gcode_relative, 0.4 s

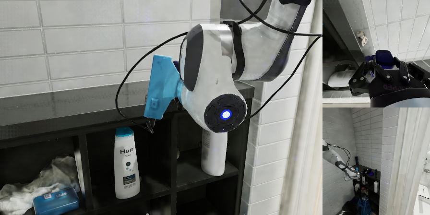R 710 -105 351, 77 -64 -7, -7 -20 98, 67. Camera 250 490 545, 62 -70 -36, -75 -66 -1

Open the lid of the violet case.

G91 G1 X1.2 Y2.3 Z-0.8 A-3.6 B1.9 C0.1 S27.4
